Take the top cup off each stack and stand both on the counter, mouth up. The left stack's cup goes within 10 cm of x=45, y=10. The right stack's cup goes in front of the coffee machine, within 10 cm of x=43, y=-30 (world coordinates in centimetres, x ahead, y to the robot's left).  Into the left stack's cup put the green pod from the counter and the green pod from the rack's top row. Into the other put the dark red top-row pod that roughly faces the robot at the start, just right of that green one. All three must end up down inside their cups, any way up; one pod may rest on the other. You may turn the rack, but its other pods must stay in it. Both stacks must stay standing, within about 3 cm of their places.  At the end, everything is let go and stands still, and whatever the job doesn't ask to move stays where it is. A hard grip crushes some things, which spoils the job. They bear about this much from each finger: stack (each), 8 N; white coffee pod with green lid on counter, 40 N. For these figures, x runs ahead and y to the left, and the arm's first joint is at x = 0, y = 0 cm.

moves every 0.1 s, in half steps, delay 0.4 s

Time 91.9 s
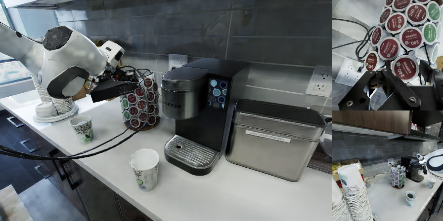C528 R461558416527560575404527513052e392483279

hold
hold
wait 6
R494496476
R490492452
R486488427
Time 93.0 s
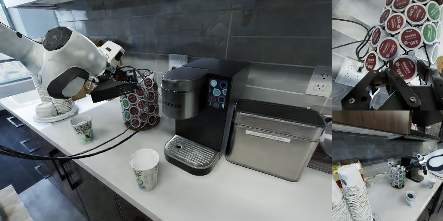C528 R461558416527560575405527513047e392483279

R482484408
R489488396492504504490
R495494392487510506490
R501498392482514508490
R510508395476522513490
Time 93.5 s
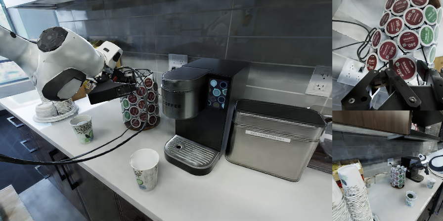C528 R461558411527560576405527513047e390483275

R518518398471528515490
R517522417471526515490
R524528417469528516490
R529534415465532519490
R529530425469530516490
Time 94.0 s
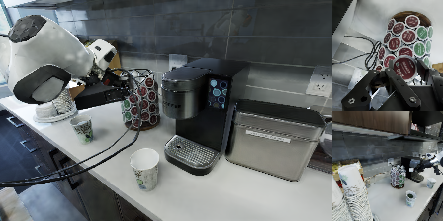C528 R461557393529566569404524517047e377484264

R537528422468532518490
R541530417465532521490
R539526427468530518490
R543526422465532521490
R545530416463534525490
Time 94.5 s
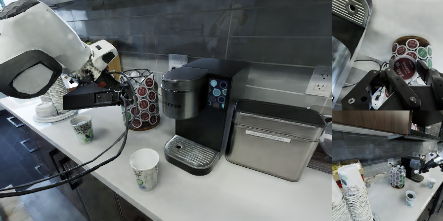C528 R464561379530578555405518526047e365482265

R541526428467530520490
R545526423465530521490
R544528414461532524490
R539524427467528522490
R542522424467530522490
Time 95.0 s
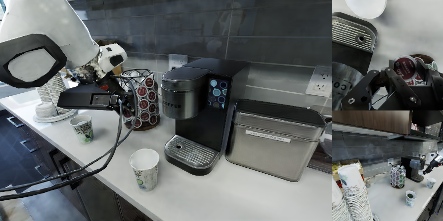C528 R468565366525589539407510536047e362480270

R540524425467530522490
R540524425467530522490
R534518442473524516490
R534516448476522515490
R528514453477522515490
